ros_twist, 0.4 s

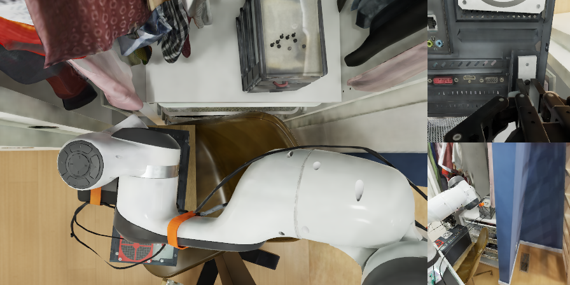R 322 453 -71, 8 1 -100, -29 96 -1, 13. Camera 372 317 731, 5 -7 -100, 37 -93 8

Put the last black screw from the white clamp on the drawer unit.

twist: {linear: {x: 0.001, y: -0.001, z: 0.000}, angular: {x: 0.00, y: 0.00, z: 0.00}}
gripper: {position: 0.013}
